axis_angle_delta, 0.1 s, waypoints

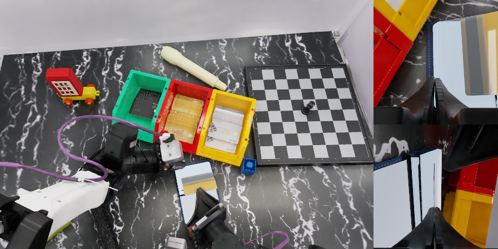R 257 -41 35, 75 56 -36, 40 6 91, 0. L 338 -2 29, 9 -91 -41, -99 -11 2, 0. Camera 133 -8 753, 40 -2 -91, -7 -100 -1

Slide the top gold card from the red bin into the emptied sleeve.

right position: 1.3 0.7 -0.2; rotation: -0.54 -0.13 0.83 1.1; gripper: 0.0
left position: -0.5 0.3 -0.7; rotation: 0.66 0.73 0.17 1.8
